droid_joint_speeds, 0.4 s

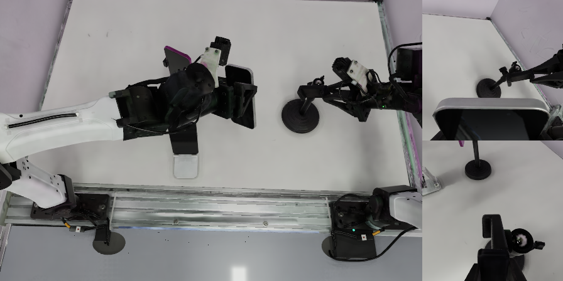R joints 8 62 49 -40 -40 -41, 251 -252 217, 35 70 -62, 89 -45 0, 25. L joints -69 90 75 -14 -17 -40, 222 -27 292, 58 -68 -45, -51 -73 45, 71. Camera -143 17 886, 37 2 -93, 3 -100 -1

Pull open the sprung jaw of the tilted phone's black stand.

[0.00, 0.00, 0.00, 0.00, 0.00, 0.00, 0.85, 0.19, -0.18, 0.22, -0.67, 0.19, 0.00, 0.37]
